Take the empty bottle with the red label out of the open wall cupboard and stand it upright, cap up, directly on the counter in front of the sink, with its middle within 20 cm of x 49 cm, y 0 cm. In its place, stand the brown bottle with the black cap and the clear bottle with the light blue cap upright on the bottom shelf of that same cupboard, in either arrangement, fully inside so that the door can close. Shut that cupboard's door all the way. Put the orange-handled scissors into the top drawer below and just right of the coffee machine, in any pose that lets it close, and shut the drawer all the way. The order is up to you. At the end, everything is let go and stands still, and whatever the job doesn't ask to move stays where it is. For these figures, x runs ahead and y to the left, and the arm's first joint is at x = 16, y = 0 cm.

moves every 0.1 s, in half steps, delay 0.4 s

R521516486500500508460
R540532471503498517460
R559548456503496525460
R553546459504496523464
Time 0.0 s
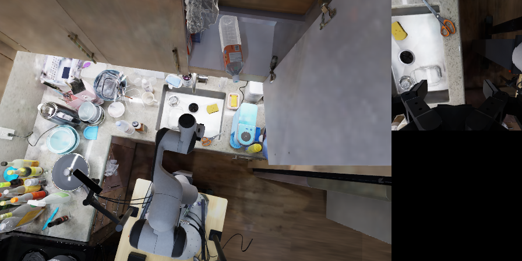C580 R495794293498600497478497403085e471705180

R553552455506496523479
R551552457506496523490
R556558454505496525500
R546548462504496521500
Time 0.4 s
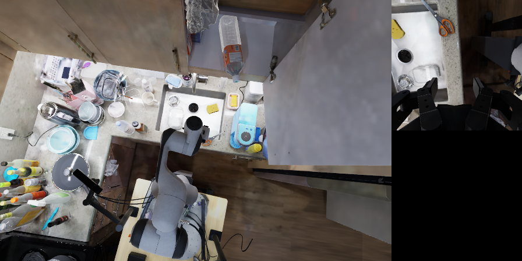C580 R503798289489599498479496402039e473705179

R550552461504498521500
R552556461504496521500
R561564457504496523500
R551556465503498519500
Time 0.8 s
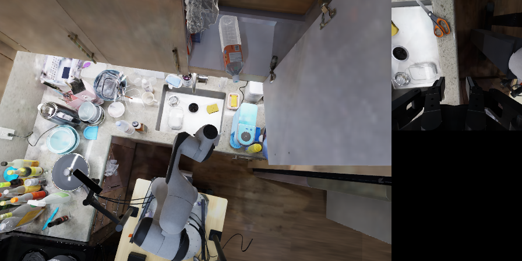C580 R510803283479598501480496402034e474705179

R556558464503498519500
R558558462503498517500
R565560459505498517500
R557550466503498515500
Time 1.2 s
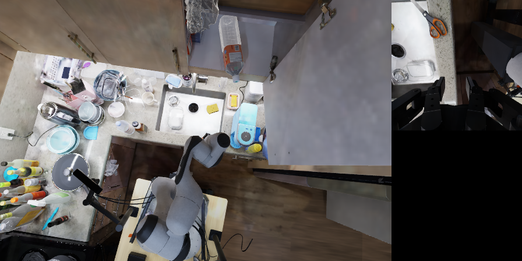C580 R518810276469595504481498402034e477704181

R561550467504498513500
R566552466504498511500
R572556463506500511500
R559548467504500511500
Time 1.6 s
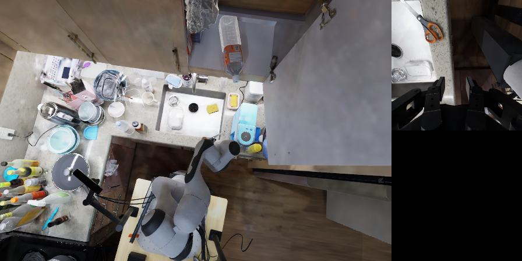C580 R526817270463593507482500402034e481702185

R564552463502500509500
R566554464503500507500
R573558461505500505500
R561550467
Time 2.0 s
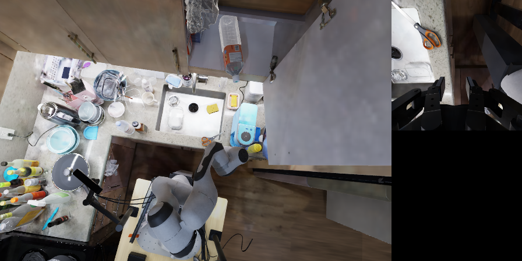C580 R534823265459591510481503402034e485700192

R564552465504500501500
R566554466504502499500
R572560463506502499500
R561552467
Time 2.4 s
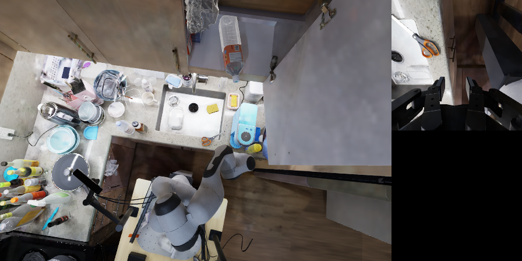C580 R542828260457589514480506402034e489699198

R566554462503500496500
R571556461502500492500
R577562458504502491500
R562554461502500492500
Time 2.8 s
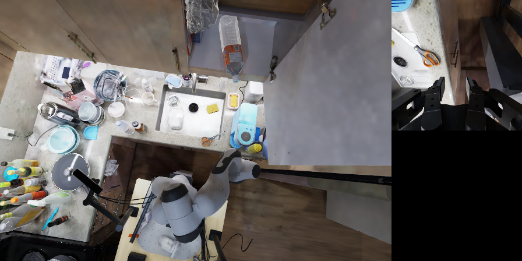C580 R550834255458588521477512403034e493699208

R568558456502502492500
R572560455504502491500
R578566452509504487500
R563558459504502491500
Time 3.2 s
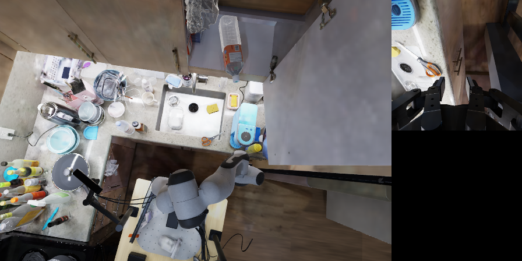C580 R559839251462589526476518405034e499700221

R564562463506502491500
R566566472510502492500
R574570475514502489500
R560562475512502492500
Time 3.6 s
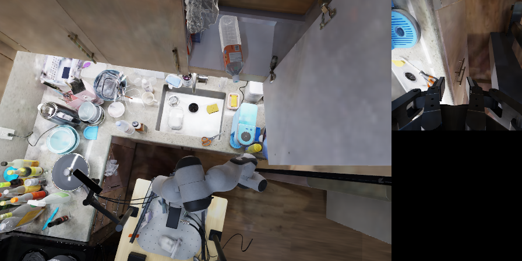C580 R570847245469590532474524407034e506705234

R561568479514502492500
R566572486518502491500
R573576492523502488500
R561566491518502491500
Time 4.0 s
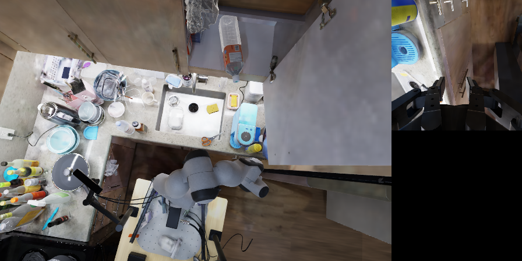C580 R579854242476589538473532409034e515711240

R560572495520502490500
R565576502523502488500
R571582510527502485500
R556568507523500488500
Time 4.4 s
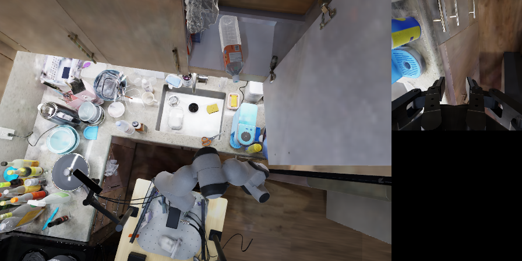C580 R587860241482587546474541413034e524717242

R557572509525500488500
R560576516527502485500
R563576522530502483500
R566584527532502482500
